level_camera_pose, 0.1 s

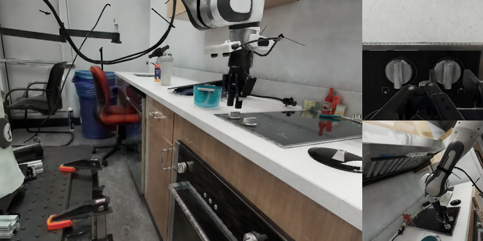R 178 121 675, -2 100 -4, -39 3 92, 39. Camera 170, 2 27 96, 100 -6 0
R545530419498600496461503592039

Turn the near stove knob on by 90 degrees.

R546535420500600500463500593032
